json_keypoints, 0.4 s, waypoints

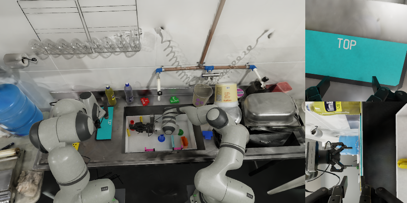R 495 146 21, 13 99 0, 0 0 -100, 30. L 530 378 45, 0 -1 -100, -99 -15 0, 84. Camera -122 16 1250, 56 -3 -83, -5 -100 0
{"right": {"points": [479.6, 27.2, 21.5, 495.4, 146.2, 45.8, 495.3, 146.0, -3.8]}, "left": {"points": [529.9, 378.7, 165.1, 478.3, 370.2, 45.3, 580.8, 385.7, 44.9]}}

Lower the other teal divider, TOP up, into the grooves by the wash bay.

{"right": {"points": [479.6, 26.8, 21.2, 495.5, 145.8, 45.7, 495.3, 145.7, -4.0]}, "left": {"points": [544.5, 403.9, 164.4, 492.1, 399.9, 44.6, 596.2, 406.6, 44.3]}}
